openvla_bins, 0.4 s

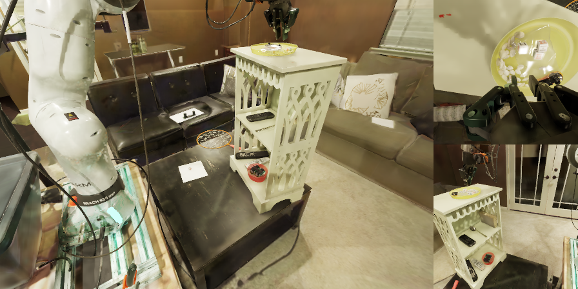R 247 -414 730, 30 64 71, -58 -46 67, 28. Camera 894, -4 -82 -58

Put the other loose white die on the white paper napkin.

134 128 129 128 128 128 80
